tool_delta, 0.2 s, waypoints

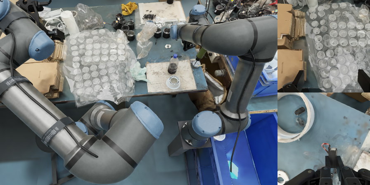R 328 908 827, 0 100 -1, 48 -1 -88, 13. L -389 531 534, -4 87 49, 100 0 10, 88. Camera 961, -1 89 46, 100 1 0

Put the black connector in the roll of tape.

R501498483501500500497
